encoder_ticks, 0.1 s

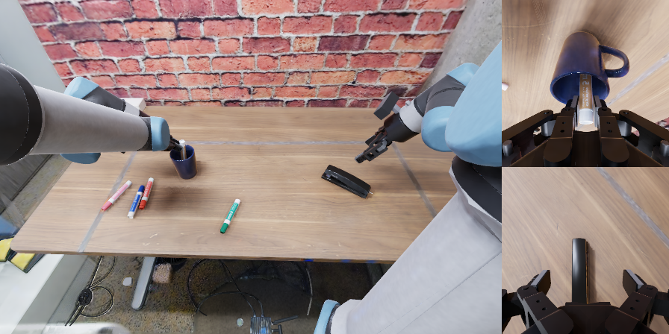R joints -211 -80 114 -126 -65 -84, 558 -301 155, 25 35 -90, 81 -59 0, 85. L joints -177 -68 110 -149 -124 242, 604 278 134, 26 -54 -80, 90 44 0, 16. Camera 39 24 639, 68 2 -73, 2 -100 -1
-348,1133,3347,611,1314,1092,85,33,1276,3301,354,642,4800,16

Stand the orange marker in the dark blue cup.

-348,1133,3347,611,1314,1092,85,34,1275,3302,359,642,4802,34
